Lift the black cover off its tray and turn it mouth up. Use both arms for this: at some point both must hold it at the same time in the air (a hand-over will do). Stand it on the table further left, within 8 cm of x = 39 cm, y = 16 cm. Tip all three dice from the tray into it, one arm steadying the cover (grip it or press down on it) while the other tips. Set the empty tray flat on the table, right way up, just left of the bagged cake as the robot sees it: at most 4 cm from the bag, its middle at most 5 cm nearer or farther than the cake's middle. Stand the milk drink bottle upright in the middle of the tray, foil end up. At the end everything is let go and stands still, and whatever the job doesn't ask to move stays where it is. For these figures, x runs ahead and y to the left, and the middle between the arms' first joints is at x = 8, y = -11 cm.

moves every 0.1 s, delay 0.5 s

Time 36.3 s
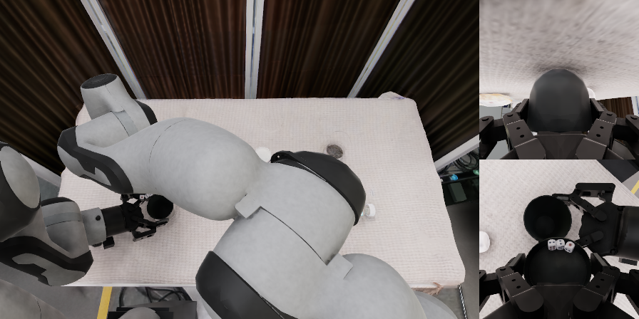C566 R434695316502595468423481440079e513583264 L446710307581546537458500591070e423567266

R518490474508484523490 L500506499
R519491476508484523490 L500506499
R520491479508484523490 L500506499
R520490483508484524490 L500506499
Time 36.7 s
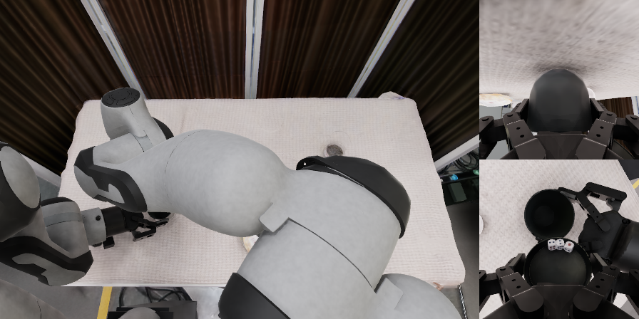C566 R434695314482596480438473426079e521574258 L446710307581546537458500591070e423567266

R519489485508484524490 L500506499
R518489487509484524490 L500506498
R516490488509485523490 L500506498
R515490487508485523490 L500506498
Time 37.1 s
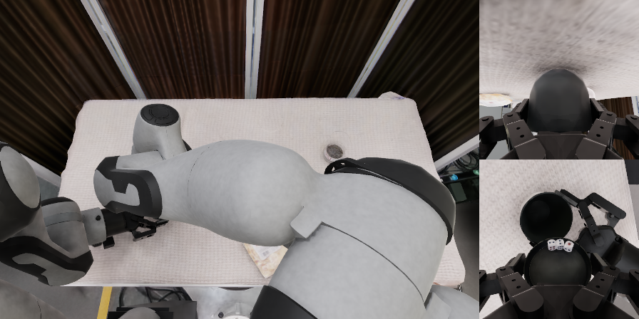C566 R436695310462591482456465417079e527569257 L446710307581546537458500591070e423567266

R513490486506485522490 L500506498
R511489486504485522490 L500506498
R509489488503486522490 L500506498
R507491489502486523490 L500506498
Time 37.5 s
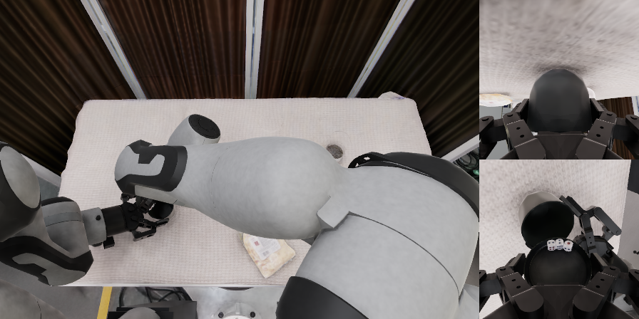C566 R439694309443580481477462410079e532567258 L446710307581546537458500591070e423567266

R505493490501486523490 L500506498
R504495491500486523490 L500506498
R503495492500487523490 L500506498
R501494495500487524490 L500506498
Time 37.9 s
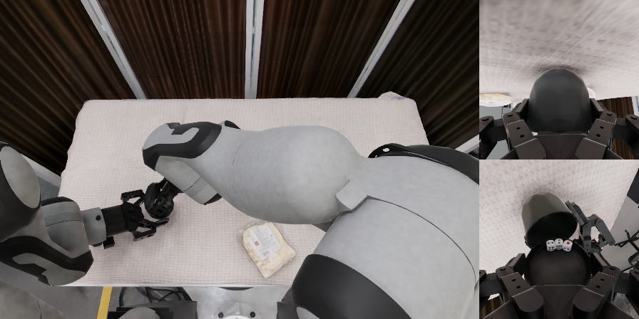C566 R443694308431568476495463407079e536568261 L446710307581546537458500591070e423567266

R500494497500488524490 L500506498
R499494499500488524490 L500506498
R499494499500489521490 L500506498
R499494498500490518490 L500506498
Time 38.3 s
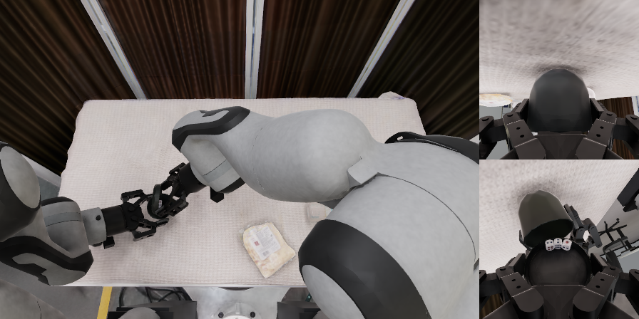C566 R446694306422553467514463408079e539570267 L446710307581546537459500591070e423567266

R499493497501492513490 L500506498
R498492496501494509490 L500506498
R497490495502495506490 L500506498
R497489494502496505490 L500506498
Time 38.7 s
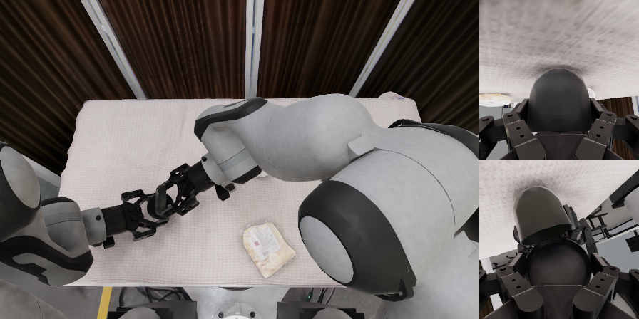C566 R447694306417538460528466410079e541575274 L446710307581546537459500591070e423567266

R498488494502496504490 L500506498
R499489493502496504490 L500506498
R499491494501497503490 L500506498
R500493496 L500506498
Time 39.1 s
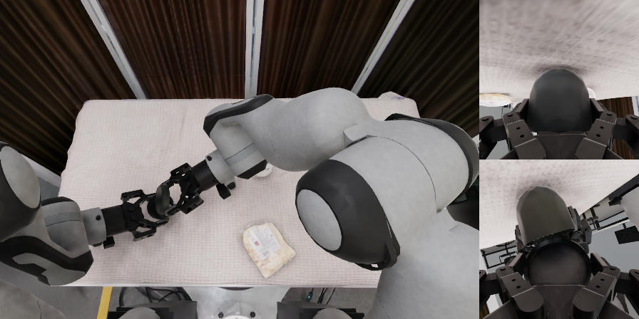C566 R447696307415529456535468412079e542579280 L446710307581546537459500591070e423567266

R501495497 L500506498
R501496499 L500506498
R502497499 L500506498
R502498499 L500506498
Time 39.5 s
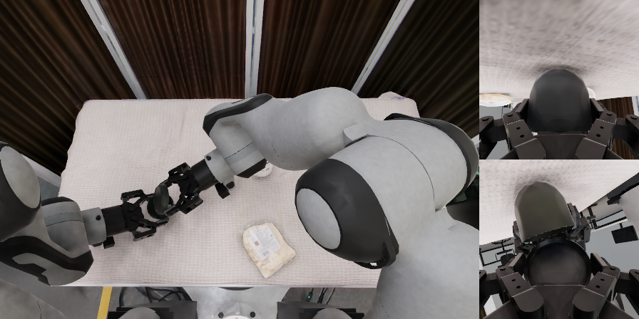C566 R447694306416527454538470413079e542580280 L446710307581546537459500591070e423567266

R502499499 L500506498
R502500498 L500506498
R501500497 L500506498
R501500497 L500506498
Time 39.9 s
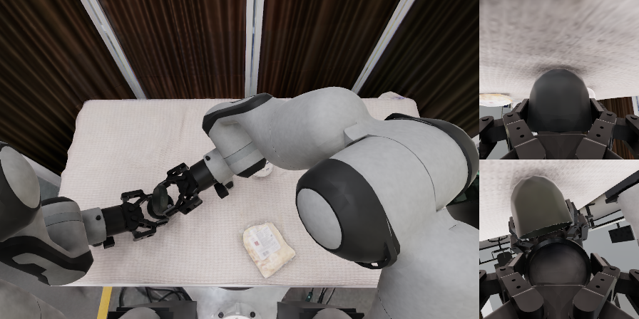C566 R446693306416527453539471413079e542579280 L446710307581546537459500591070e423567266

R501500498 L500506498
L500506498
L500506498
L500506498
L500506498
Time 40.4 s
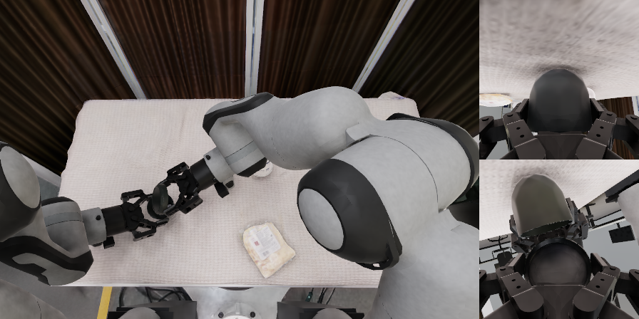C566 R447693306416527453539471413079e542579279 L446710307581546537459500591070e423567266

L500506498
R503500501499501496490 L500506498
R507499501499502491490 L500506498
R514498501498503484490 L500506498
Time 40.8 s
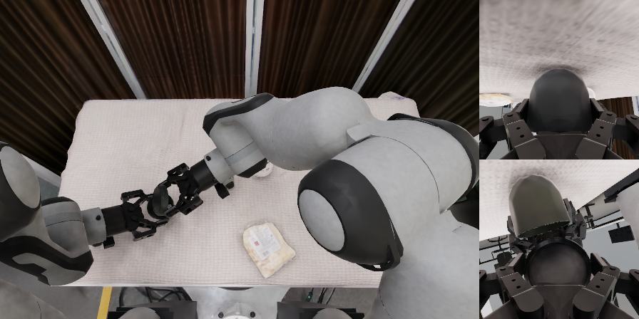C566 R447692306416527453539471413079e543578278 L446710307581546537459500591070e423567266

R520497501498504479490 L500506498
R525495500498505474490 L500505498499500502516
R527494499498506471490 L500504498499500502516
R527494498498506470490 L500504498499500502516
R527493498498506470490 L500503498499501502510
R526495497497507470490 L492500495
R526497497497507470490 L483497492
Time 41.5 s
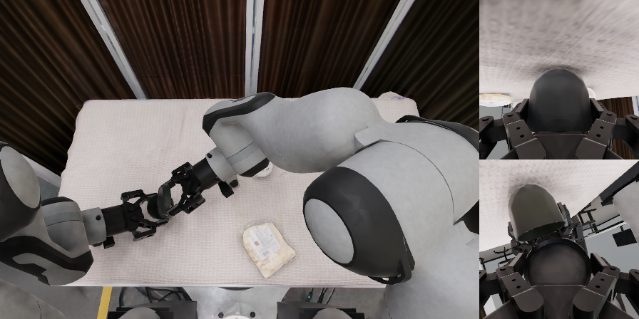C566 R451692306419537454532462413079e543574274 L446710307581546537459500591070e423567266

R524501494497507470490 L475493488
R521504491498507470490 L467490484
R518508487498508471490 L465486483
R516510485498508471490 L466481483
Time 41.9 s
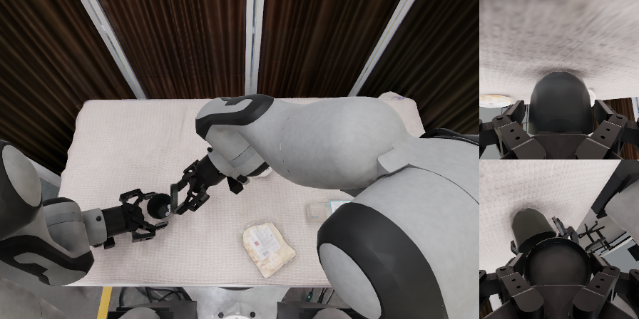C566 R459689306431557456516452414079e544567264 L445711307580546537458500591085e423567266

R515511484498507472490 L467472483
R514512484499507473490 L467464483
R509509490500506479490 L475466487
R508509492501506481490 L475462488500499497500
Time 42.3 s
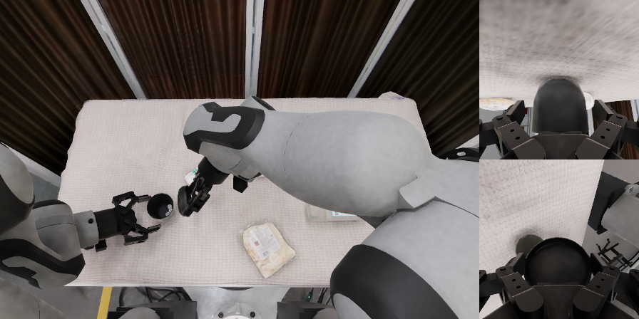C566 R467690303448573456496446416079e544563256 L438712303580549536459499591085e420567265

R508508493500506482490 L475460487500499497500
R509508493500505482490 L475459485499499497500
R509509490499505480490 L471457484
R510509487498506477490 L470455483
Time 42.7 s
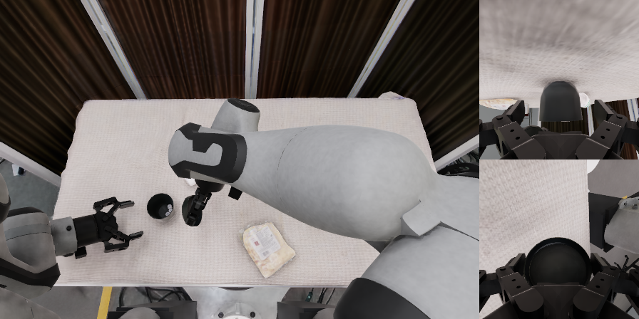C566 R471692297465582455479446418079e543561252 L428708299579549536460499592085e417565261

R507507489498505482490 L478463487
R507508488498505480490 L483466488
R508509488498505478490 L487470489
R509511487497506474490 L493477490
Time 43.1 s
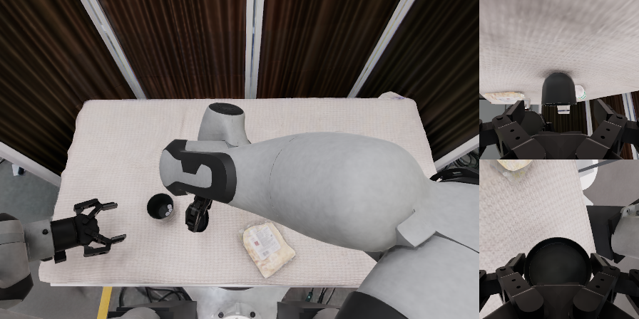C566 R475694294480587455464451421079e542561251 L418700295580549536460499591085e416561251

R508512486496506473490 L497482493
R506514487496506472490 L501486494
R506515488496506472490 L503488495
R505516489496506472490 L503489494
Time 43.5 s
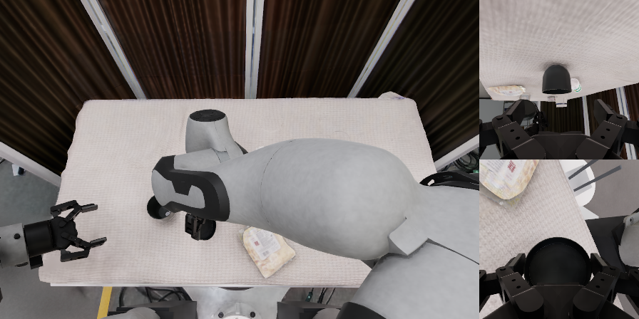C566 R479696288497588453451458424079e540561250 L411692292579549537459498591085e416558242

R505516489496506472490 L503489495
R505516490496506472490 L502490496
R505516490496506472490 L502493498
R503520492497505475490 L502496499
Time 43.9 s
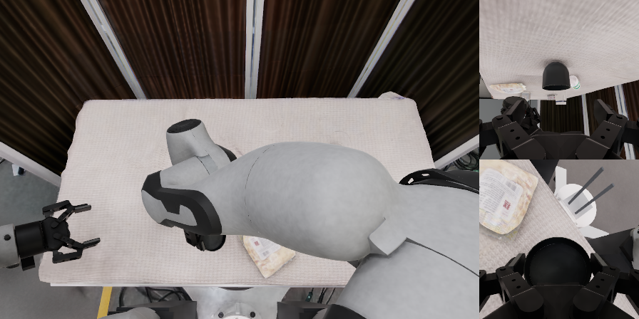C566 R485698282518585450437470428079e537563252 L409690292579549537458498591085e416558239

R502524494498504478490 L503499499
R498529499499503484490 L503501499
R496531502499502489490 L503502499
R495530505500501492490 L502502499
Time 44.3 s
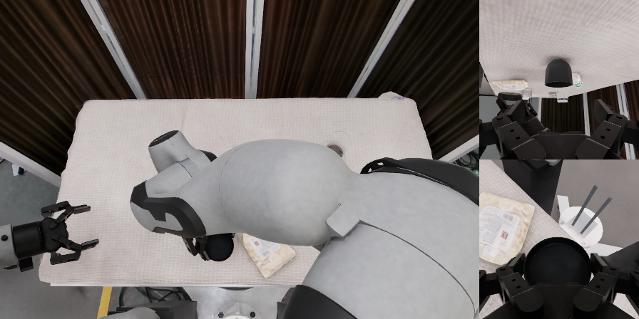C566 R489700276536575444427485433079e531567256 L409688291580547536459500591085e417557238

R494523506500500494490 L501502500
R493520507501500496490
R492518507
R492518507
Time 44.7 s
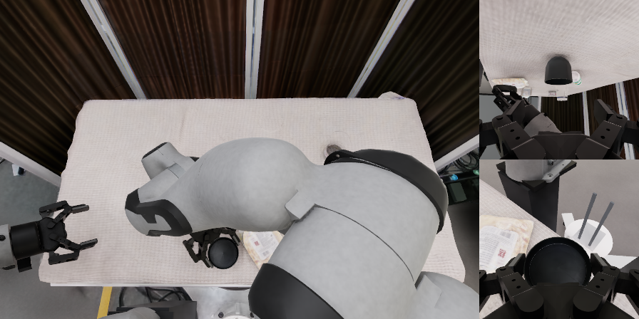C566 R491706272546566441423496436079e525573261 L409687290580547537459500591085e417557236

R492518507
R492518507
R492518507
R492519507
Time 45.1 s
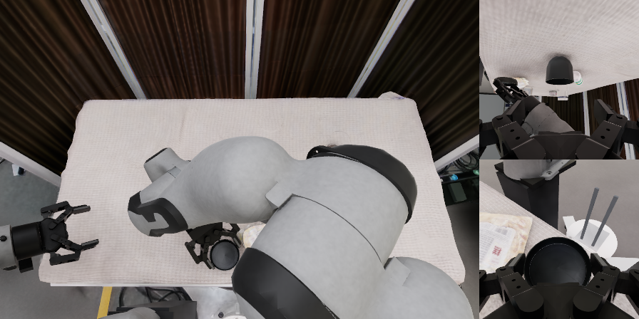C566 R492710272547564439422498437079e522576264 L410687290581547536459501591085e417557237

R492519507
R492517507502499499514
R492515507502499499506
R492513507503499500506
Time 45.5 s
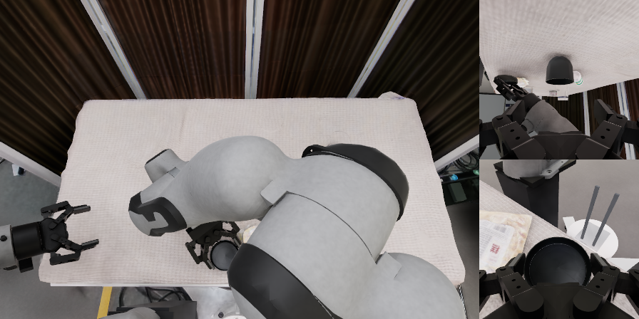C566 R492712272548563439422498437079e521578265 L410687290581547536459501591085e417557237

R492511507
R492511507
R493510506
R495508504
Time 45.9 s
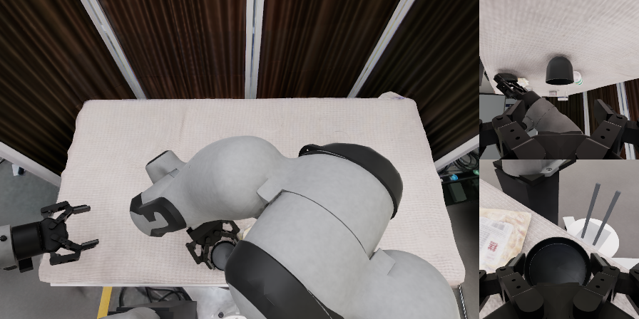C566 R492714272548563439422498437084e520579266 L410687290580547536459500591085e417557237

R497505502
R499502501
hold
R501498500
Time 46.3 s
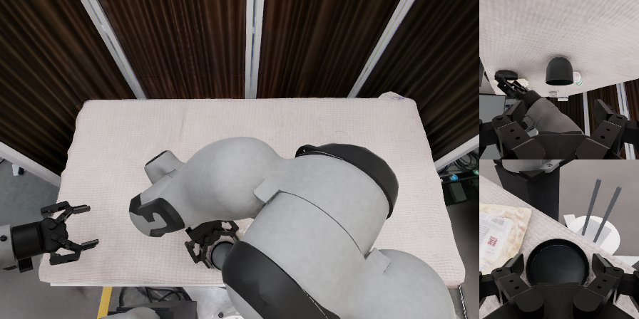C566 R490715273548564440423499437085e519580266 L410687290580547536459500591085e417557237

R501497500
R501498499
R501497499
R501498499
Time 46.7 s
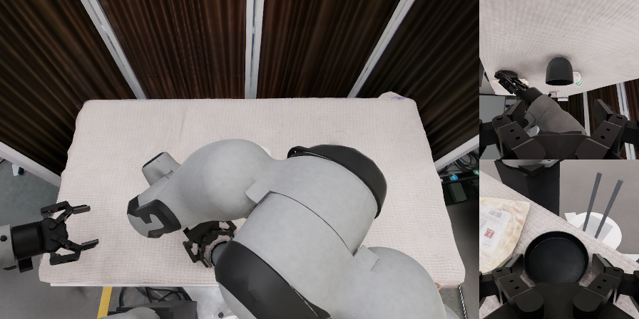C566 R490717274549564441423500436085e518581266 L410687290580547536459500591085e417557237

R501498499
R501498499
R501498499
R501498499
R501498499
R501498499
R501498499
R502499498
R502499498
R502500498
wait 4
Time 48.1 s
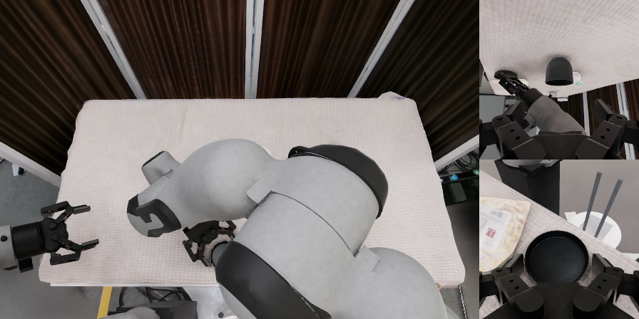C566 R490717274549565441423500436085e518581266 L410688290580547536459500591085e417557237

R493499508
R486498516
R479497524
R475495529
R477486527498495503500
R481478523498492506500
R486466518498487511500
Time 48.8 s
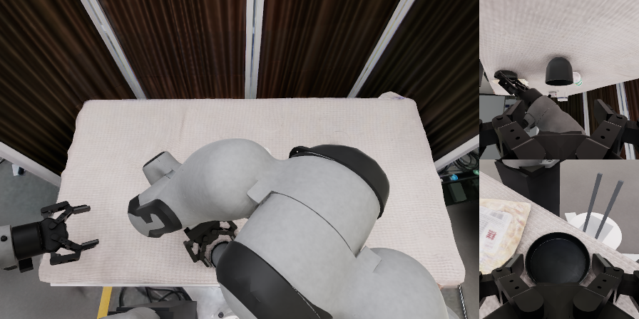C566 R490716274548565441423500437085e518581266 L410688290580547536459500591085e417557237

R489454515498483515500
R492451516499481518500
R496454518500480519500
R501469522500479520500
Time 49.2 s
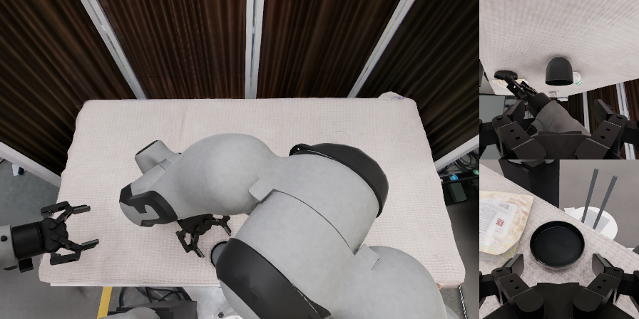C566 R484712282547568443424498435085e519580266 L410688290580547536459500591085e417557237

R503485525500479521500
R503499528500479521500
R503506530500479521500
R502508531500479521500
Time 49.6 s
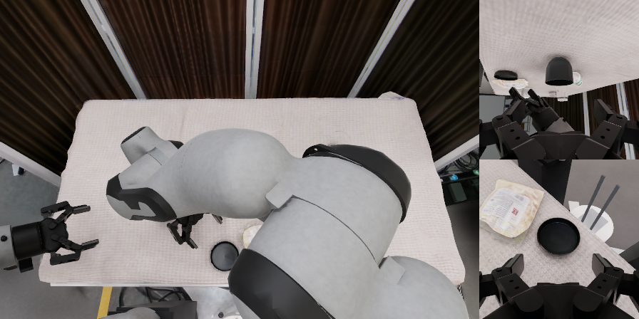C566 R479700287543575451437487424085e523575263 L410688290580547536459500591085e417557237

R500508531500479521500
R499506531500479521500
R498505531501479521500
R498504531501479521500
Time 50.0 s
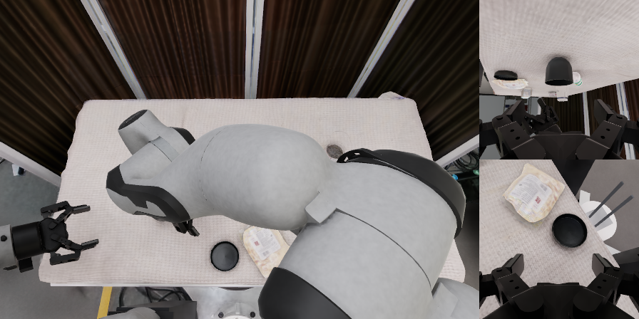C566 R479696296536584459457476413085e529569259 L410688290580547536459500591085e417557237

R497504530501479522500
R496504529500479522500
R495504529500480523500
R495504529500480523500
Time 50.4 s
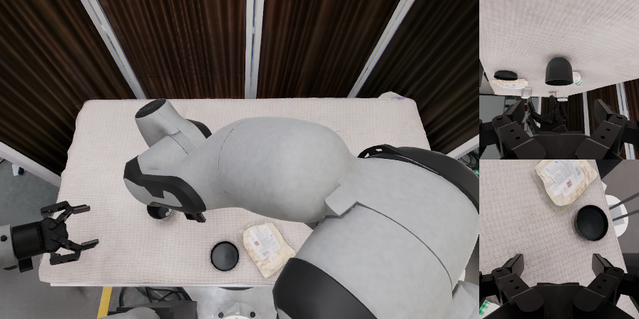C566 R479698306525591466480471407085e533568260 L410688290580547536459500591085e417557237

R494504529500480523500
R494504529500480522500
R493506530500480522500
R491508531500480523500
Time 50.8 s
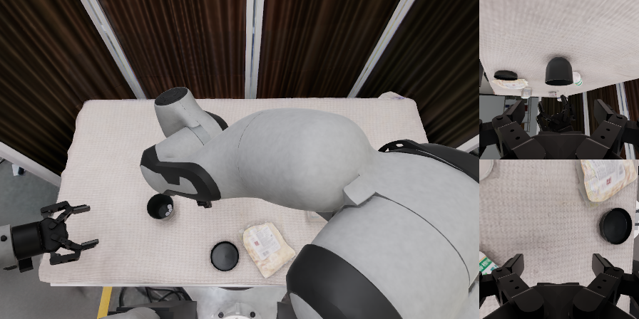C566 R479699316512595472506471404085e536567261 L410688290580547536459500591085e417557237

R490510533499480523500
R488510534499480523500
R487510534499482521500
R485509530499485518500
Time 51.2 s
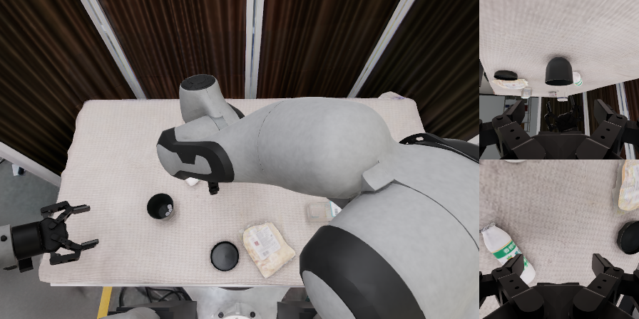C566 R480698325497597474530476408085e540568264 L410688290580547536459500591085e417557237

R485509526499488516500
R484508522499489514500
R485507519499490512500
R486506517498492511500
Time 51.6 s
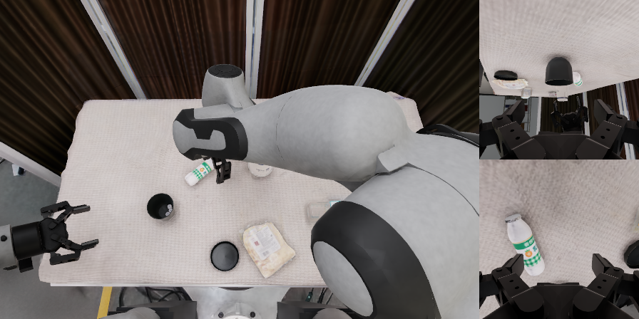C566 R481699333483595472552485416085e543569268 L410688290580547536459500591085e417557237

R487505514498494509500
R488505513497494509500
R489504513497493509500
R489504513497493510500
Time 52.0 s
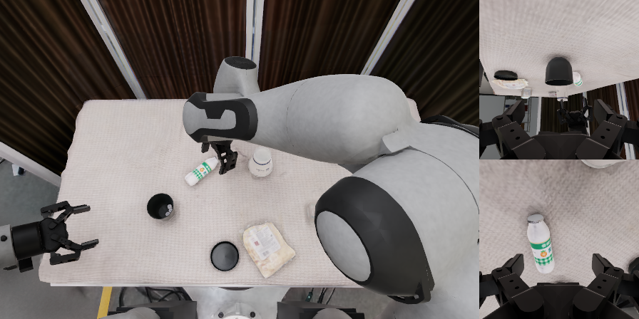C566 R480700339475593471562492422085e545572273 L410688290580547536459500591085e417557237

R490504511497495508500
R490504508497496507500
R490504505497497505500
R489503503497498504500
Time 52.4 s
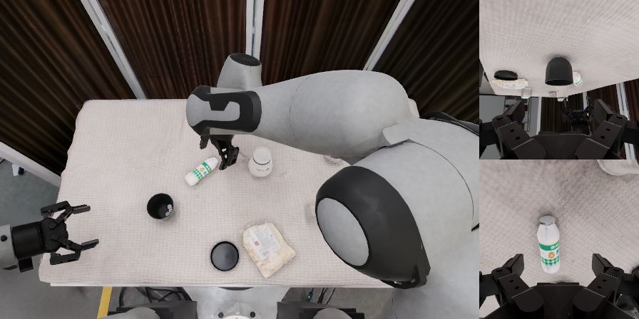C566 R479700342472591471566497425085e546574275 L410688290580547536459500591085e417557237

R490503503497498504500
R490502503497498504500
R492503504497499503500
R495503503498500502500
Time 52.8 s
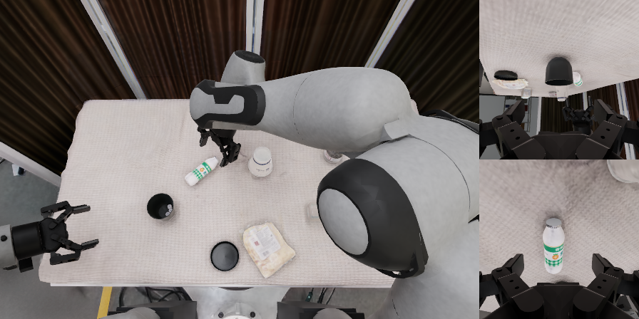C566 R479701344469590470569499428085e547576277 L410688290580547536459500591085e417557237

R497503502
hold
hold
R501498499
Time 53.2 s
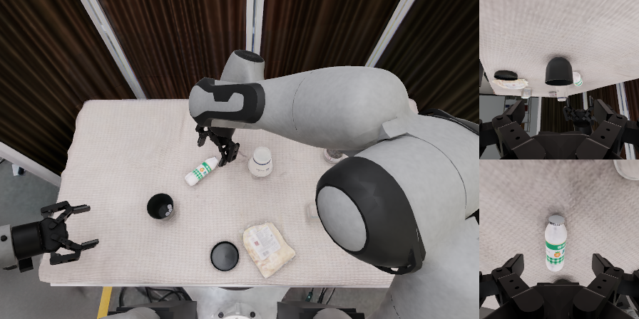C566 R477701344468589468570500428085e547577278 L410688290580547536459500591085e417557237

R501497499
R502498499
R502498499
R502498498
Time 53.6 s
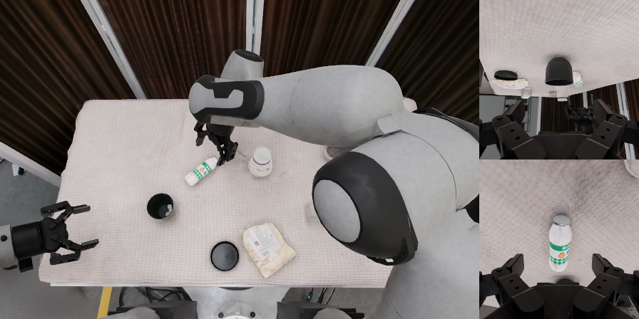C566 R476702344466588467570500428085e547578280 L410688290580547536459500591085e417557237

R502498499
R502498499
R502498498
R502499498
R502499498
R502500498
R502501498
R502501498
R501501498
hold
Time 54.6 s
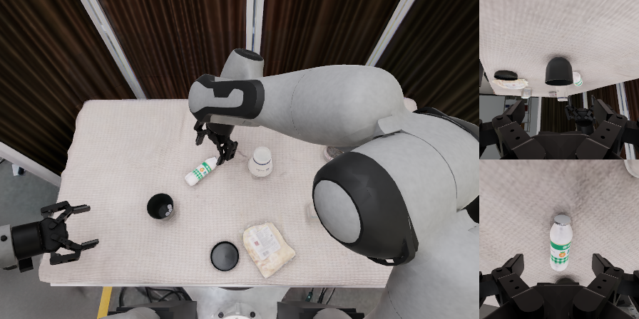C566 R476701345466588467570500428085e547578280 L410688290580547536459500591085e417557237

hold
hold
hold
hold
hold
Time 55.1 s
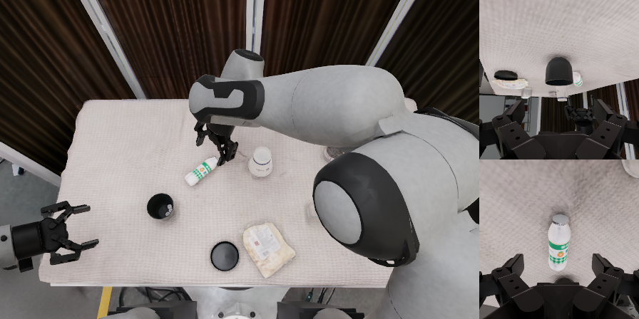C566 R477701344467588467570500429085e547578280 L410688290580547536459500591085e417557237

R495510497500501500485
R491519493500501500485
R487527489501502500488
R485531489
R484531490501503500500
R487524495
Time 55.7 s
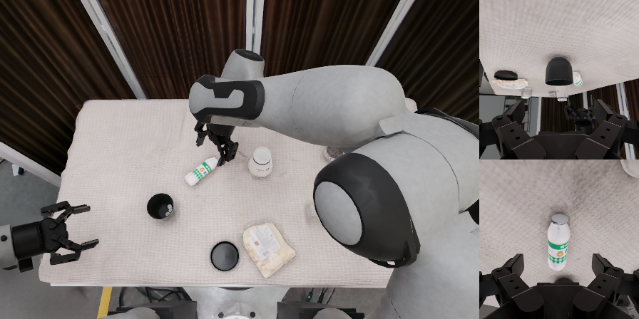C566 R477701344467588467570499428083e547578279 L410688290580547536459500591085e417557237

R489520497
R490517500
R490516500
R490515500500502501500
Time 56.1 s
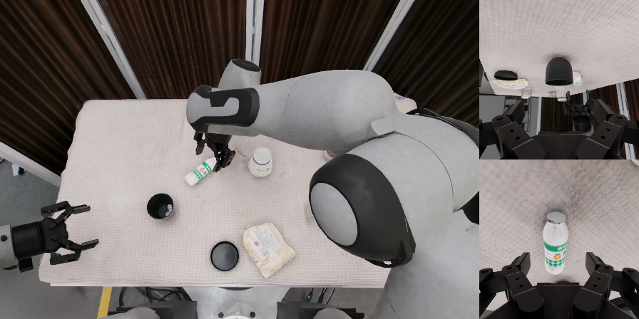C566 R474707339467588467569499428070e545579280 L410688290580547536459500591085e417557237

R490514500
R490513501
R490513501
R490512501
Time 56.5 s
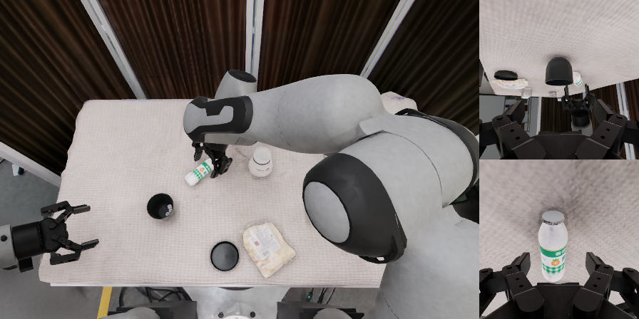C566 R473711338467589468568499427070e544580281 L410688290580547536459500591085e417557237

R490512501
R491511502
R491509502
R492508502
